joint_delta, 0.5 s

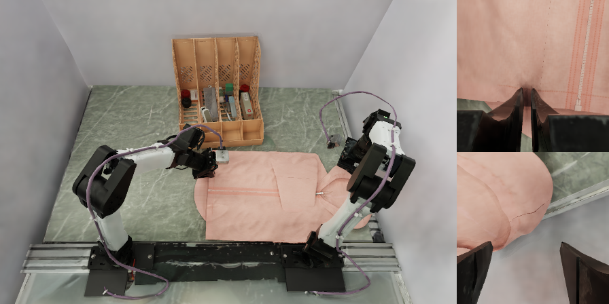R joints -29 107 81 -61 1 -91, 291 -509 75, 3 -2 -100, 88 -48 4, 74. L joints -34 105 59 -14 35 44, 286 21 38, 4 -72 -69, -100 -6 1, 6. Camera -169 -1 947, 52 -3 -86, -1 -100 3

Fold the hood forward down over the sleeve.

R504512518482535509501 L500499500500500500494
